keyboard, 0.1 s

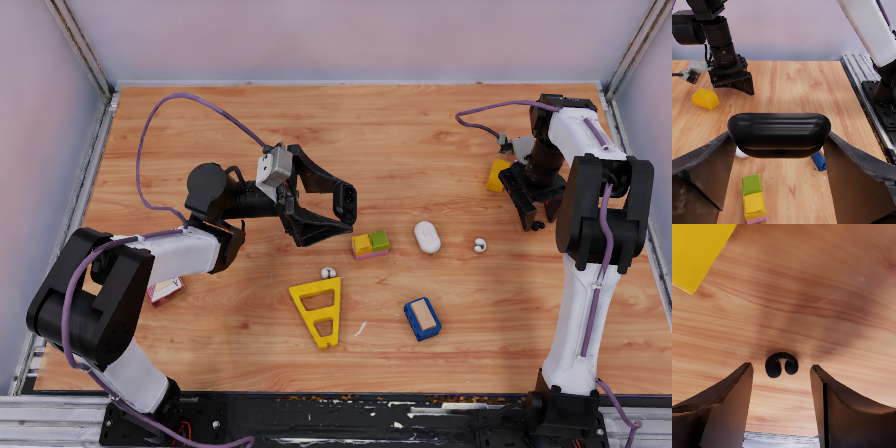R 365 924 544, 1 100 -7, 93 1 36, 49. L -7 708 445, 99 -13 -2, -2 -1 -100, 68. Camera 943, -2 86 50, 100 3 0

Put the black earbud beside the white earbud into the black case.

L> x41
